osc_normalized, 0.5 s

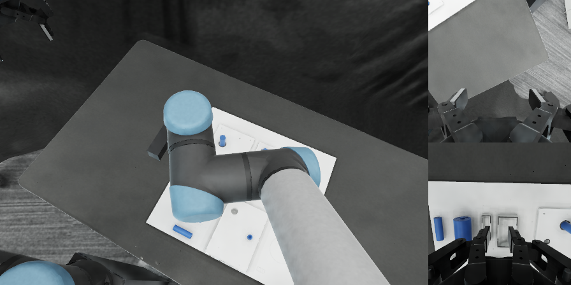R 350 133 88, -1 0 -100, 100 0 -1, 27. L 351 469 363, -1 0 -100, -87 50 1, 85. Camera 154 -10 766, 39 19 -90, 44 -90 0

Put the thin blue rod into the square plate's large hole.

[-0.423, -0.093, -0.033, 0.000, 0.000, 0.000, 0.37, 0.000, 0.000, 0.000, 0.000, 0.000, 0.000, -0.99]
